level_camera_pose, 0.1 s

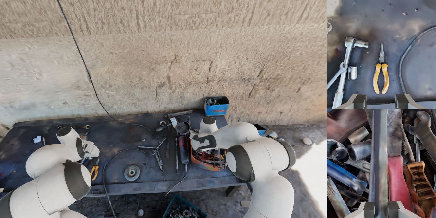R 243 1038 604, 2 100 1, 86 -2 -51, 13. L -521 947 478, 0 100 0, 100 0 0, 29. Camera 1133, -3 73 68, 100 3 0
R561759401502600501586498449013 L370737370500600500600500500029

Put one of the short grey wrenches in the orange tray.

R561760400500600500586500449000
